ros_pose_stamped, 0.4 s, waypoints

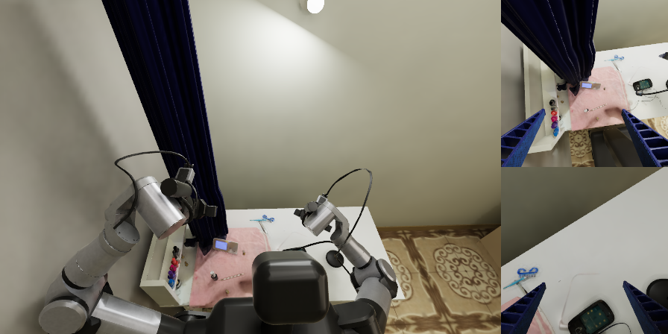R 491 -242 164, 53 -12 -84, -48 -86 -18, 103. L 340 217 528, 56 -10 -82, -17 -99 0, 103. Camera -96 56 1184, 68 -2 -73, -5 -100 -1
right_pose: {position: {x: 0.4910, y: -0.2422, z: 0.1635}, orientation: {x: -0.922, y: 0.263, z: -0.285, w: 0.016}}
right_gripper: {position: 0.1034}
left_pose: {position: {x: 0.3396, y: 0.2175, z: 0.5277}, orientation: {x: 0.952, y: -0.079, z: 0.296, w: 0.026}}
left_gripper: {position: 0.1034}

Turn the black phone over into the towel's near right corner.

right_pose: {position: {x: 0.4659, y: -0.2005, z: 0.0863}, orientation: {x: -0.876, y: 0.446, z: -0.183, w: -0.020}}
